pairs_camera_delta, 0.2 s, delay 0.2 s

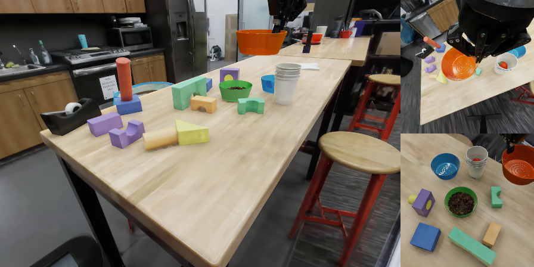R 196 -259 521, -20 90 38, 83 -5 55, 3. Camera 262, -4 -87 -49

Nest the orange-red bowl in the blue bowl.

position x=+9 y=-31 z=+66 rotation rx=-1.3 ry=+0.4 rz=-1.7 grip=-3
